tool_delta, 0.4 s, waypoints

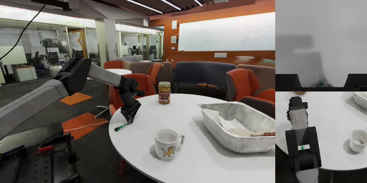R -59 406 704, 26 92 30, 76 0 -65, 28. Camera 419, -1 31 95, 100 3 0

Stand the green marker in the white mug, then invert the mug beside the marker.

R498500502499499500494
